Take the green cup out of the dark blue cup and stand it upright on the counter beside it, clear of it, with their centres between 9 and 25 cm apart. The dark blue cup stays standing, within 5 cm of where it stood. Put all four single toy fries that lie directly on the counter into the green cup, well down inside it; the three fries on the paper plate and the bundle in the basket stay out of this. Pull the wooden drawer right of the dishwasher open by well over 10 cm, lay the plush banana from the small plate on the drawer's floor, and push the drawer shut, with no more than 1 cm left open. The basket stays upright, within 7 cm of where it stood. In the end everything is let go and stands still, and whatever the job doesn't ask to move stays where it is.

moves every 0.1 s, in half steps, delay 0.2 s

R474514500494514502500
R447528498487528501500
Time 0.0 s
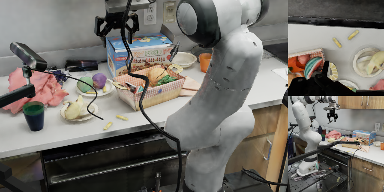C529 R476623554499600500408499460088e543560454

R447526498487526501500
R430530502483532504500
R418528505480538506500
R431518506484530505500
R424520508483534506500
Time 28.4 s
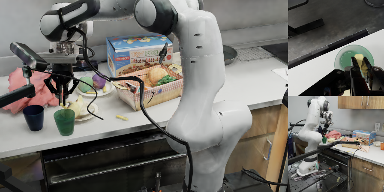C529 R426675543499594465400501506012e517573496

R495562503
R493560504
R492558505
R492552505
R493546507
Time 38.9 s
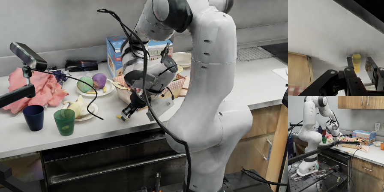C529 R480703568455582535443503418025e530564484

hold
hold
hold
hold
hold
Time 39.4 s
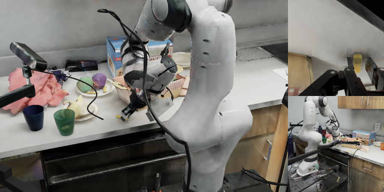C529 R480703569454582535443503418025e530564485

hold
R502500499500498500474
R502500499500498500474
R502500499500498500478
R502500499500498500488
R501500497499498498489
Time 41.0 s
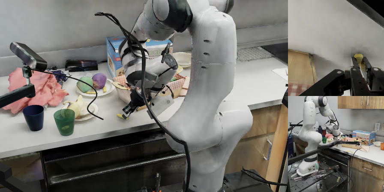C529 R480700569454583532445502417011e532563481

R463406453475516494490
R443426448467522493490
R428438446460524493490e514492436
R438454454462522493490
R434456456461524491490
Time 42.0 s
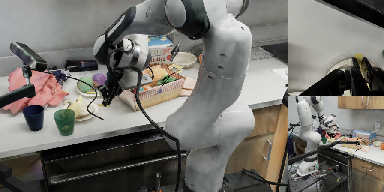C529 R460680555466594507429479432011e536560466

R424470489470516498490
R417474484466516495490
R425480491471514495490
R417482489472514489490
R410484486472516482490
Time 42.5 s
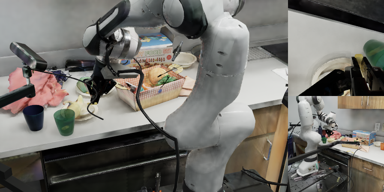C529 R450675550470595494423472444011e534561469

R419486488478514483490
R417488489480512484490
R421492488481512486490
R426492488481510486490
R430494490484510489490
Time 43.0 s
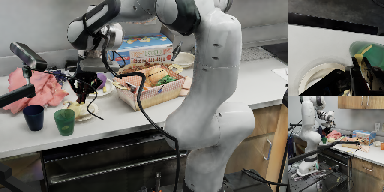C529 R439674547480597484414475455011e530563478

R444494493488506493490
R451494493490504495490
R456494495490504495490
R457492492490504495490
R457492492492502495490
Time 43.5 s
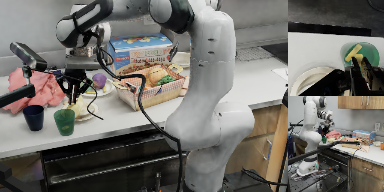C529 R433674545486597478411478461011e526565484

R457492492492502495490
R459492491492502495490
R461492491492502495490
R468494494493500497490
R472494497
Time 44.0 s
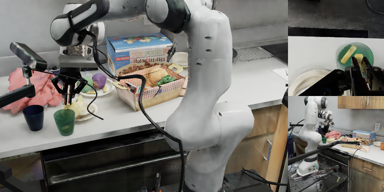C529 R429674544489596475409480464011e524567488

R476494496
R479492497
R481492496
R481492496
R482494497
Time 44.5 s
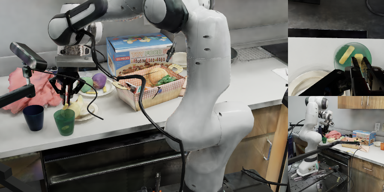C529 R428674544490596474409481464011e523568489

R487496499
R494500502
R499500503
hold
hold
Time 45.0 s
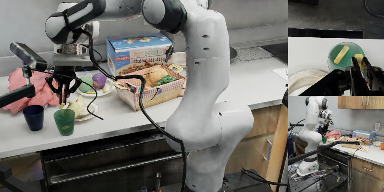C529 R425673543490596473409480464011e522568490

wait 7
R502528499
R502550499501502502490
R501558497
R500566500
R500562500
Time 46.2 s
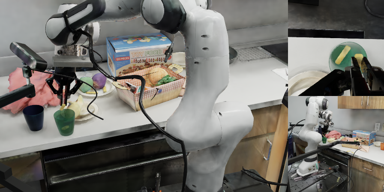C529 R426678543490596472408480465011e521569492

R498554501
R499546503
R499538503
R502534503505498504490
R502532503505498504490
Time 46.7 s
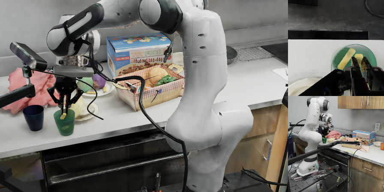C529 R425685543489595472408480466011e519571494

R502530503505498504490
R502530503
R502530503
R501526502
R501520502
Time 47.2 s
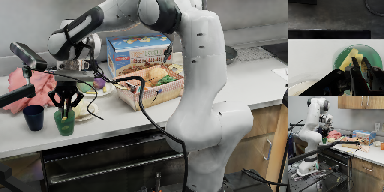C529 R425688543489595472408479467011e519571495

R501514502
R502512503504498502490
R502512503504498502490
R504510502
R503508501
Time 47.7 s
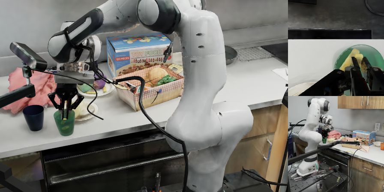C529 R425690543488595473408479466011e519572496

hold
hold
hold
hold
hold
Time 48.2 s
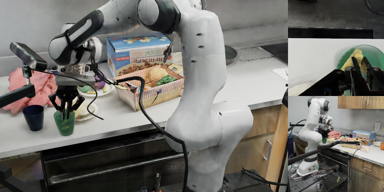C529 R426691543488596473409479465011e519572496

R500498500500500500514
R500498500500500500509
R500498500500500500508
hold
hold
hold
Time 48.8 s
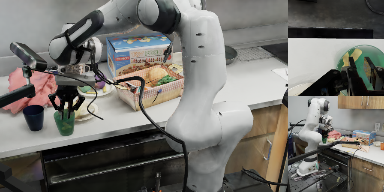C529 R426691543488596473409479465019e519572496

hold
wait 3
R500466500
R500436500
R527416504503502498500
R552408507505506497500
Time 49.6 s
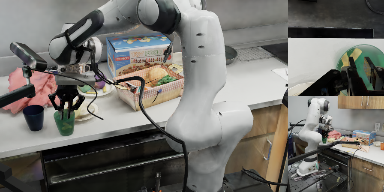C529 R425689544488596474409479465019e520571494

R580432511507512496500
R601458509507514496500
R612482505507516496500
R585494496503512498500
R582498498504512500500
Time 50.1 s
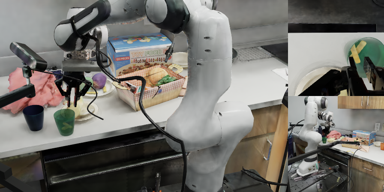C529 R437677548489598481407483468019e525566486

R582500502507512500500
R592500507510514501500
R574500505507512500500
R577500505507512500500
R579502509510512501500
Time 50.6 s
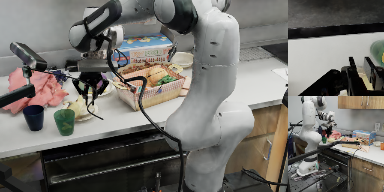C529 R452678551491599486404487474019e531562478

R592504515512512500500
R575504509509510499500
R579502512509510499500
R582504514511510498500
R596506520512512497500
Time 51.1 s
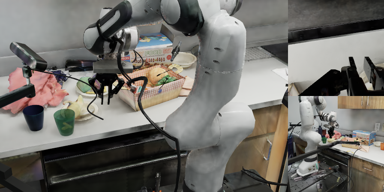C529 R465678554490599492403489480019e535561471

R578504514511508498500
R580506513511510498500
R583506516512510497500
R596508520511512495500
R575506514510508496500
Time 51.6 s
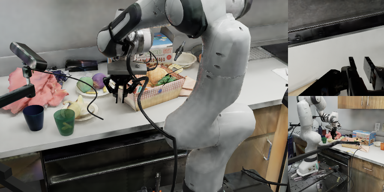C529 R480679558492600500401492487019e538560465

R578508514510508496500
R582510517512510497500
R593514519514512496500
R575510514510510496500
R577512513510510496500
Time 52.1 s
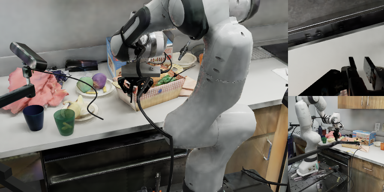C529 R493681562494600506400494492019e540560462

R582514517510510496500
R593518519511510495500
R575514514510508496500
R575516514510508496500
R579518516510510496500
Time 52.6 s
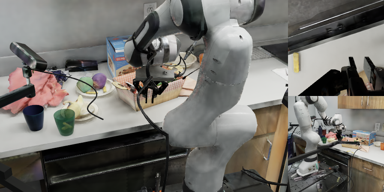C529 R508684566496599513400496499019e541560460

R591522520511512495500
R573518515510508496500
R571520514508508497500
R564520514508508497500
R564522514508508497500
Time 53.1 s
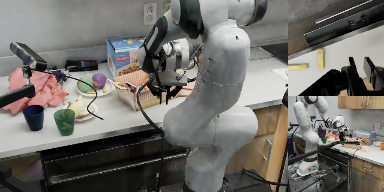C529 R521687570499598519400498505019e542560461

R559522515505506497500
R548522512503506498500
R538520511
R533518510503504498500
R530518509
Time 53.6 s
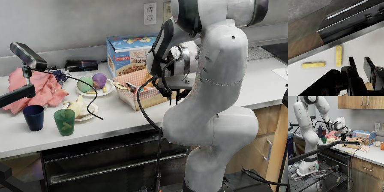C529 R529689572501597522400499509019e542560462

R529518508
R529516508502504499500
R527516509
R527516509
R520514506
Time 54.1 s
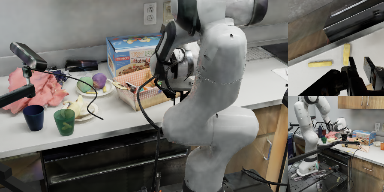C529 R533690573502597524400499510019e542560463

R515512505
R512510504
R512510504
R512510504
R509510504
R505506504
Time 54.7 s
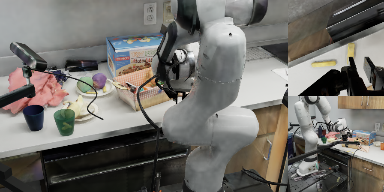C529 R535691573502597524401500511019e543560464

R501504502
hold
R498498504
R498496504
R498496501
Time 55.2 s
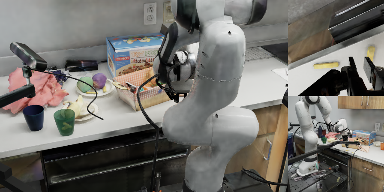C529 R536692573502597524401500511019e543560466

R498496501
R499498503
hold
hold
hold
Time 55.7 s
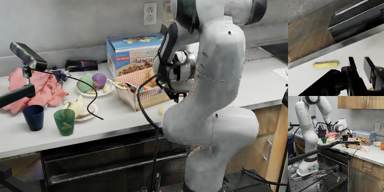C529 R536692574502597524401500510019e542560466

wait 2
R471508507503496501508
R444514517504492500508
R439516520504490500506
R428522525506490501500
R427524527506492501500
R432524527506492501500
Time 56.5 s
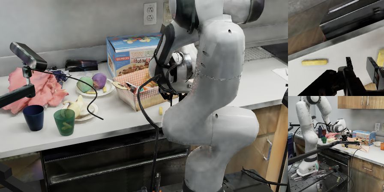C529 R528693575502596526400501504028e541560469

R444530524504494502500
R459532521
R471532521504500502500
R479526516
R486524511
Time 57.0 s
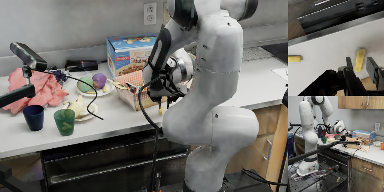C529 R518698579500596529400501497028e541561477

R489522509
R491522508
R493516507
R493516507
R494516506
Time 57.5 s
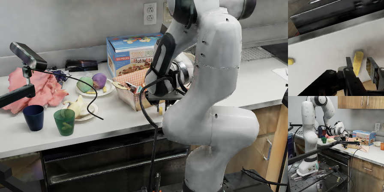C529 R517702580500596529400501497028e541562482

R494516506
R497516507
R499510506
R499506506
R498504504
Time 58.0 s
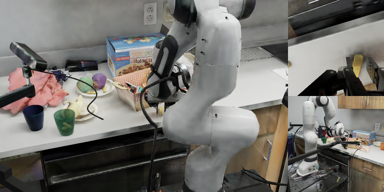C529 R516704580500596529400501497028e542563485

R498502504
hold
hold
hold
hold
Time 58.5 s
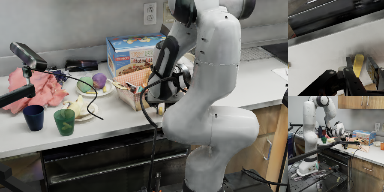C529 R517704581500595530400500499028e542563486

R494500499
R496500498
hold
hold
hold
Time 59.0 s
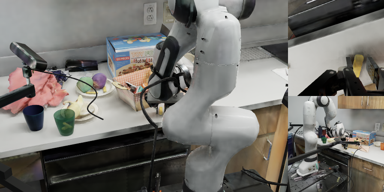C529 R516704581500595530400500499028e542564486

hold
R500498500500500500472
R500498500500500500472
R500500500500500500476
R500498500500500500486
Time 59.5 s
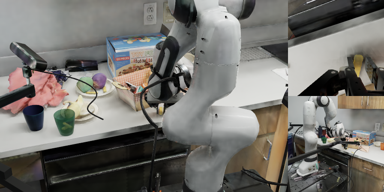C529 R516704581500595530400500499013e542564486

R500500500500500500488
R500500500500500500488
R500500500500500500488
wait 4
R501472487
R501444476
R496420460
R494406442
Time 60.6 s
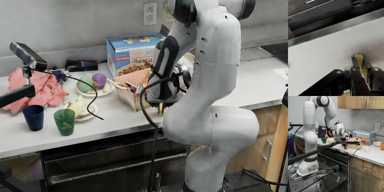C529 R516703582498595530400498500012e541563483

R475404423492506498490
R460410412485514502490
R443428411483520506490
R435444416481524507490
R434460423481526507490
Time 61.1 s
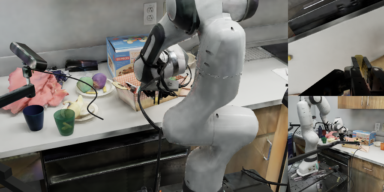C529 R509687574498597526400497506012e539560467

R430468431479528508490
R425470439478528510490
R424470444479528511490
R419470447479530511490
R416472449479530511490
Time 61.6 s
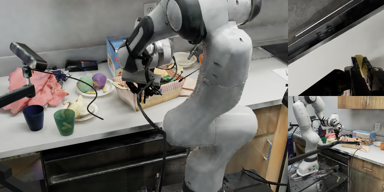C529 R495681563496599515403493522012e538560457

R417476451478530510490
R413478456478528510490
R409482461476530511490
R406488465476528511490
R402494470474528512490
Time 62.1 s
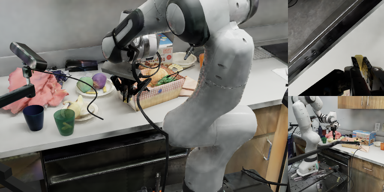C529 R480676555492599506409490540012e537560457

R398498475473528513490
R398500477473528513490
R394500479473528513490
R392500479473530513490
R392500476473528513490
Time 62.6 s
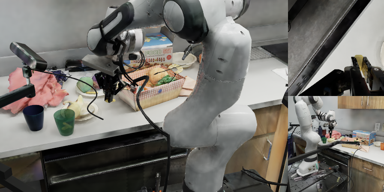C529 R463674552485599497418490556012e535560463

R392500476473528513490
R392500476471528511490
R392498476471528511490
R398498477474526512490
R408500478476524511490
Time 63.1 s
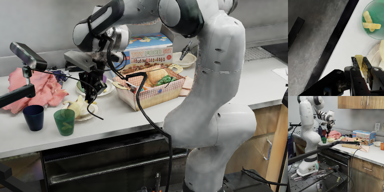C529 R445674549477597489430492571012e532561472

R422500481478520510490
R433500484480518510490
R445498488484514508490
R452498488485512507490
R458498489487510506490
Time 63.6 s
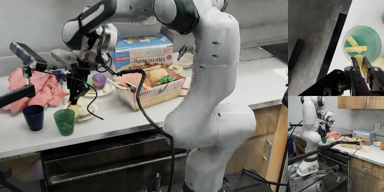C529 R432674546471594482439496579012e529563479

R462498489490510506490
R464498488490508506490
R465498489490508506490
R465496489490508506490
R466498491492508505490
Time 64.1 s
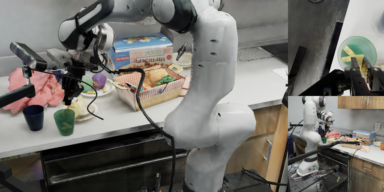C529 R428674545469593480442498582012e528564482

R473498491493506504490
R479498492494506506490
R482498495496504505490
R485498495496504505490
R487498494495502503490
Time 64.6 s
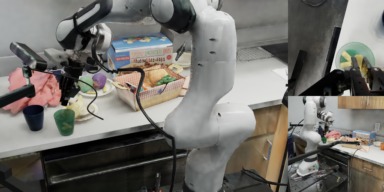C529 R425674545468592479444499583012e527565483

R486498492495502503490
R488498493495502503490
R492498495
hold
hold
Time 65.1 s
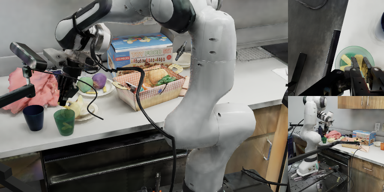C529 R423674544466592478445500584012e527565484

hold
hold
hold
hold
hold
hold
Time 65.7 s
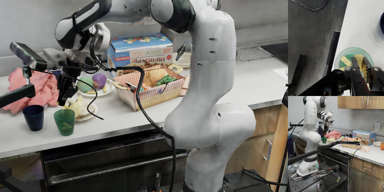C529 R423674544466591478445500584012e527565485

hold
R502524499
R501544502
R501552502
R500558504
R500554504
R502548503506494501490
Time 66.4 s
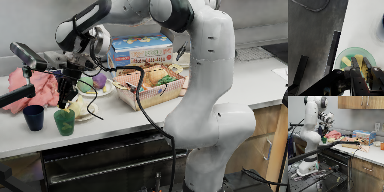C529 R423679544466591476446502584012e526566487

R503538501507494500490
R503532501507494500490
R504530500507494500490
R506530501508494497490
R506526501508494497490
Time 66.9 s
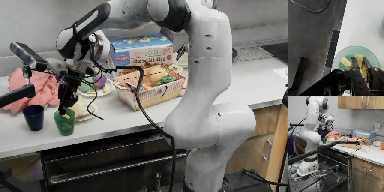C529 R422685545465590475446503584012e525568491

R506526501508494497490
R506526501509494499490
R506522501509494499490
R507520500509494499490
R507516500508494497490
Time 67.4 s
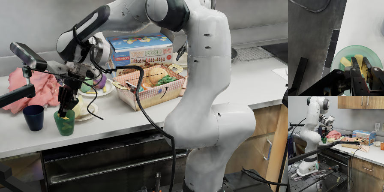C529 R422687545465590474446503584012e524569493

R507512500508496497490
R507512500508496497490
R507512500508496497490
R507510500508496497490
R507508500506496498490
